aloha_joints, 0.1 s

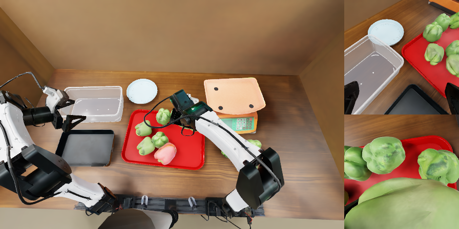R joints 34 98 79 -51 12 44, 341 -58 157, 39 4 -92, -19 -97 -12, 80. L joints 46 102 99 -90 53 94, 318 375 272, 54 -60 -59, -73 -69 3, 96. Camera -4 -12 845, 48 2 -88, 3 -100 0
[0.806, 1.779, 1.720, -1.577, 0.932, 1.640, 1.00, 0.591, 1.704, 1.387, -0.887, 0.207, 0.768, 0.84]

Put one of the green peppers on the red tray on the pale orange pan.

[0.806, 1.779, 1.720, -1.577, 0.932, 1.640, 1.00, 0.412, 1.603, 1.471, -0.934, 0.177, 0.575, 0.77]
